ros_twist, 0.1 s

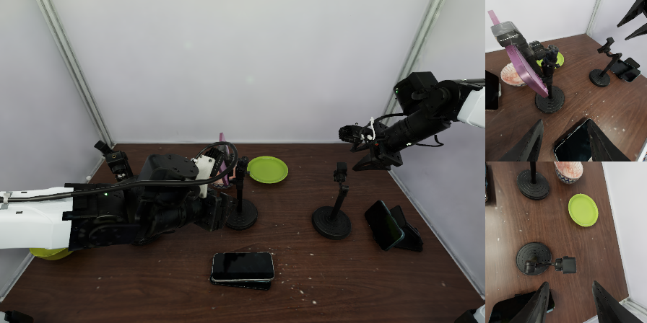R 378 -289 212, 34 45 -82, 94 -13 31, 53. L 252 47 199, 65 -55 -52, -56 -81 15, 55. Camera -88 6 583, 77 0 -63, 0 -100 0

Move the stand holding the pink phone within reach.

right_twist: {linear: {x: 0.000, y: 0.000, z: 0.000}, angular: {x: 0.00, y: 0.00, z: 0.00}}
right_gripper: {position: 0.054}
left_twist: {linear: {x: 0.032, y: 0.016, z: 0.123}, angular: {x: -0.12, y: -0.06, z: 0.69}}
left_gripper: {position: 0.054}
